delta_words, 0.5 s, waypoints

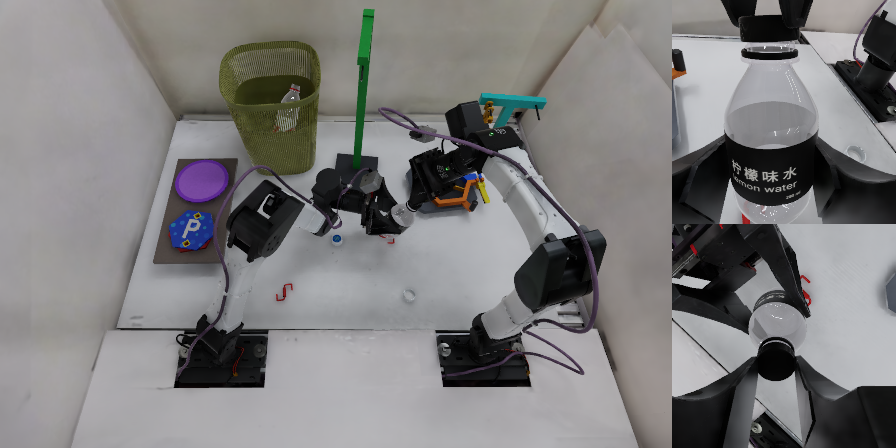R 189 735 494, -55 80 22, 73 34 59, 31. L 161 820 484, 96 -8 -27, -28 -18 -94, 55. Camera 943, 0 87 50, 100 0 0

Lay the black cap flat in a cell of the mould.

R right 10 up 19 away 3 tipaway 1 ccw 2 tipleft 1 close 13 L left 2 down 1 near 1 tipnear 2 cw 1 tipleft 1 close 40
